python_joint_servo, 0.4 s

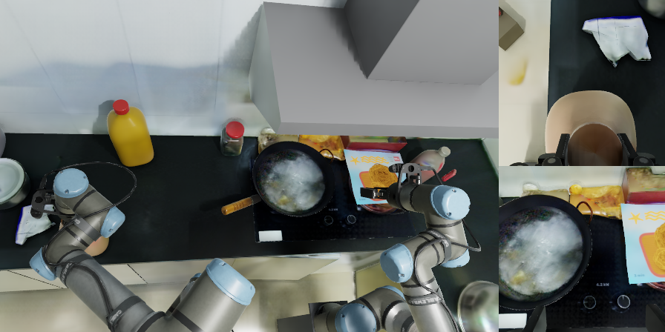R joints -72 -54 -110 -78 84 16, 378 -353 426, 49 2 -87, 0 -100 -2, 88. L joints -39 -82 -115 -58 102 -38, 363 623 238, 0 34 -94, 100 0 0, 45. Camera 14 211 1292, 46 -16 -87, -7 -99 14
right.servo_j([-1.258, -0.947, -1.926, -1.356, 1.458, 0.280])
right.gripper.move(0.088)
left.servo_j([-0.688, -1.440, -2.012, -1.018, 1.786, -0.670])
left.gripper.move(0.045)

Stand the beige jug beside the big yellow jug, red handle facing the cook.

left.servo_j([-0.687, -1.425, -1.979, -1.067, 1.786, -0.669])
left.gripper.move(0.005)
